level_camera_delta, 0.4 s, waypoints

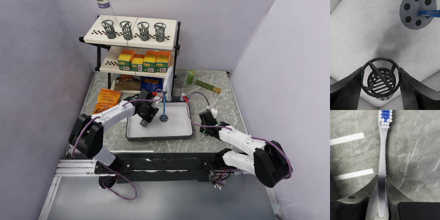R 274 842 360, 14 80 58, 98 -1 -21, 12. L -91 784 406, 28 91 32, 77 -1 -64, 58. Camera 864, 2 86 51, 100 -2 0

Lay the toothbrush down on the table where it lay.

R437400482499485529488 L528465519547511460488
